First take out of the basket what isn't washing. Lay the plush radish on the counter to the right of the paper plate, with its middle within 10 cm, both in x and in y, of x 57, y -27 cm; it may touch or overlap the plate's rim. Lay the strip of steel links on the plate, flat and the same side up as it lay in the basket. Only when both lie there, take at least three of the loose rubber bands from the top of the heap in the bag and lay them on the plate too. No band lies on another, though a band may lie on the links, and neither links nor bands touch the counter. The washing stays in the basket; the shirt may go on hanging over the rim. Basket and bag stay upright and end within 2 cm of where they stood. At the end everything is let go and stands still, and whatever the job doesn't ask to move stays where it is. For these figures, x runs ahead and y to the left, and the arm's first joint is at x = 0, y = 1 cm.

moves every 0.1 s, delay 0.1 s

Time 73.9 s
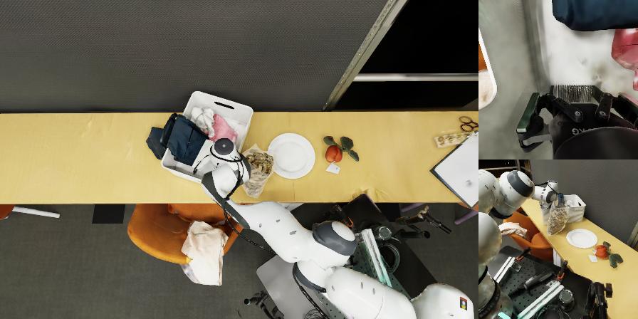C573 R480796328490600501541503591088e561698239

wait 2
R500499499500499500460
R500499499500499500460
R500499499500499500460
R500499499500499500460
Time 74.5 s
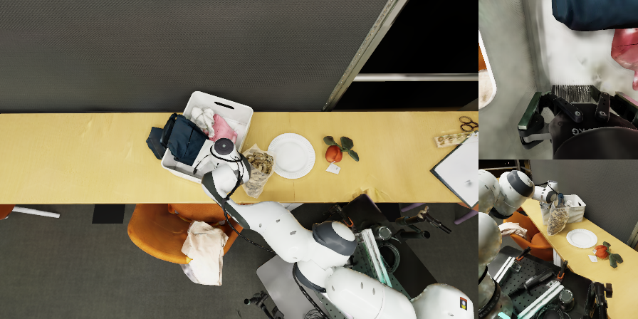C573 R480796328491600502541503591082e561698239

R500499499500500500460
R500499499500500500460
hold
hold
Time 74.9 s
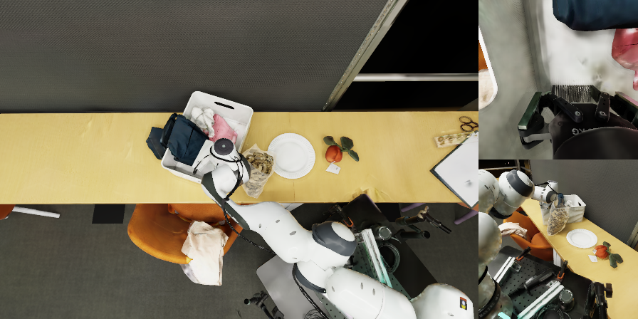C573 R480796328491600501541502591082e561698239

hold
hold
hold
hold
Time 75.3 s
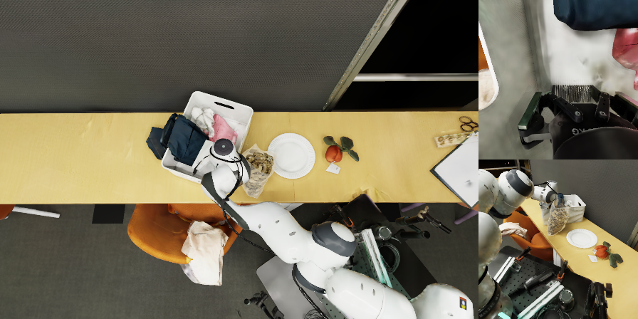C573 R480796327491600501541502591082e561697239

R500489502
R499479503
R498467503
R497458502
R497445500500499500490
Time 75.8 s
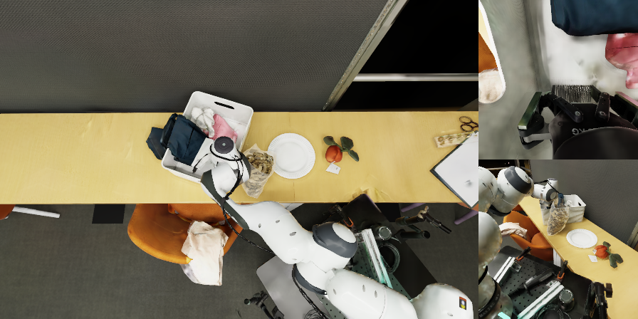C573 R480791329490599502541502591082e560694238

R498436498500499501490
R499429497501499501490
R501426496
R502425494501500501490
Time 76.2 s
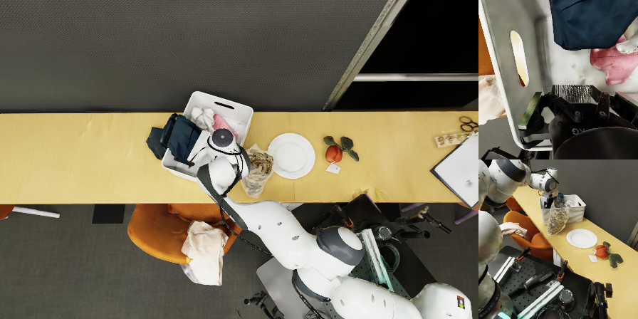C573 R478773330488599504541501591082e558683235

R503426494
R504427494502500501490
R504428495
R504428495502499501490
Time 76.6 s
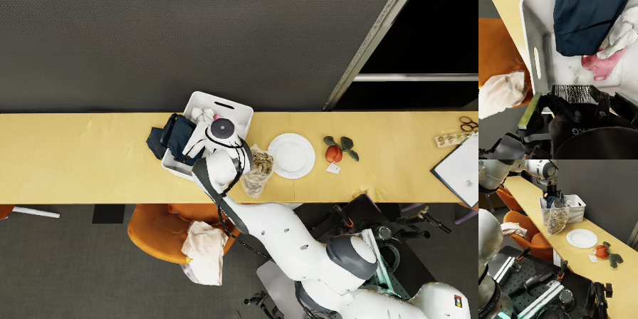C573 R478754330486599506541501591082e558671231

R503428496
R503427497502499501490
R502426497503500501490e507475492
R501448498e504484494
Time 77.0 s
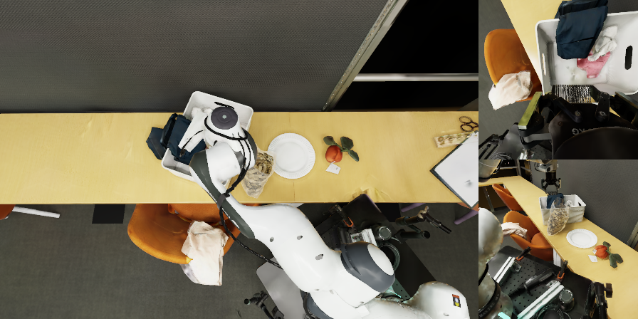C573 R479730329484598507541500591082e560659227

R499470498
R496490498
R496500500
R496501501
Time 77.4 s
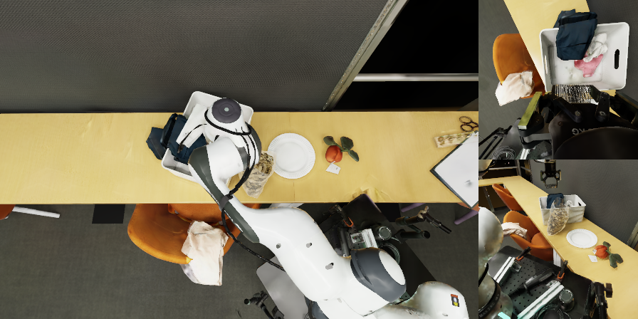C573 R480720328483598509541499591082e561654225

R495499501
R495498501
R495498502
R496498503
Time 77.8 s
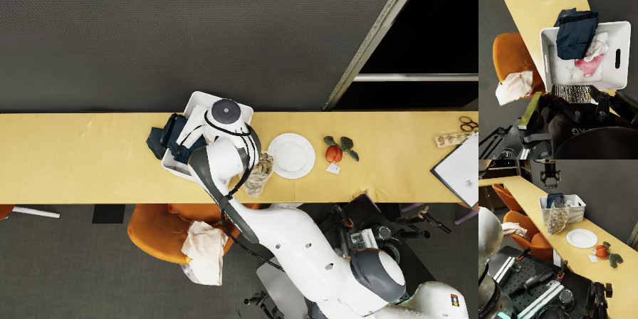C573 R480720328483598508541499591082e561654225

R497499503
R499500503
R500501502
hold
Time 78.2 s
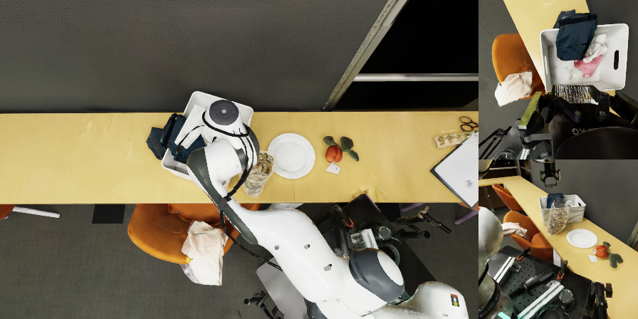C573 R479720328484598510541498591082e561655225

hold
hold
hold
hold
hold
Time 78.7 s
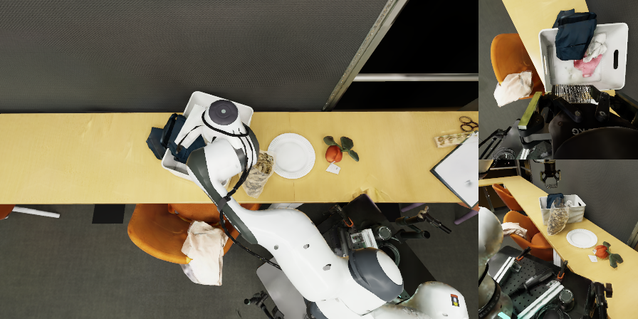C573 R479720329484598510541497591082e561656225

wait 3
Re501501502
R501500500500498500490e501501503
R503501502500496499490e502500503
R506501504500494499490e503499504
R510501507500492499490e504498505
R514502509501489498490e505497506
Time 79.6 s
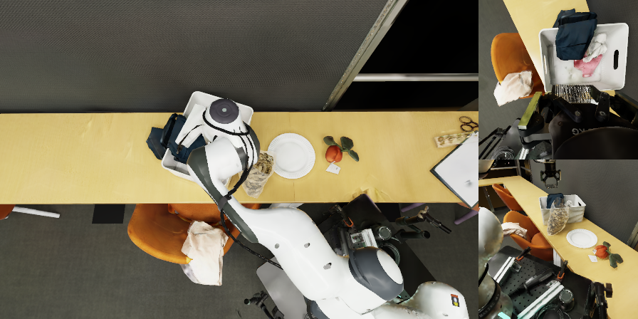C573 R479720329484598509540498591082e561656226

R517502510501487498490e506496506
R519502510502485497490e506494505
R522502511502483496490e507492505
R525502510502481496490e508490505
